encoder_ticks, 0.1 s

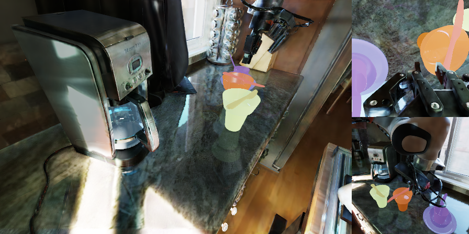R joints -9 1 -18 -118 17 113 -36, 498 -179 183, 2 28 -96, -2 96 28, 27. Camera 256 535 420, 52 -60 -61, -75 -66 1
1950,2057,1845,702,2245,3337,1640,27

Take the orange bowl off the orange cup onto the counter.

1952,2074,1846,725,2234,3320,1665,27
